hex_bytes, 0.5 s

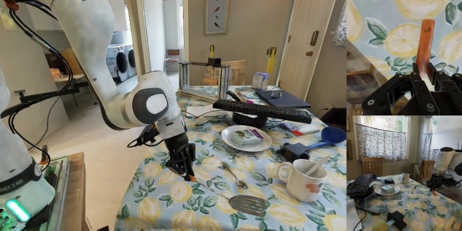R 27 423 417, 26 94 -22, 61 1 79, 21. Camera 482, -2 43 90, 100 6 0

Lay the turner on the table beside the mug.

5BE8858CD79A7F3712FEE
